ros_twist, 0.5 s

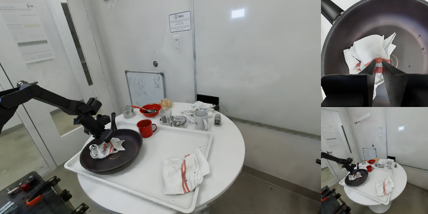R 475 136 85, 35 -2 -93, -1 -100 2, 7. Camera 134 -527 554, 70 57 -43, 57 -81 -14

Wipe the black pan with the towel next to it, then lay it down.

twist: {linear: {x: -0.002, y: -0.028, z: -0.001}, angular: {x: 0.01, y: 0.00, z: 0.00}}
gripper: {position: 0.000}
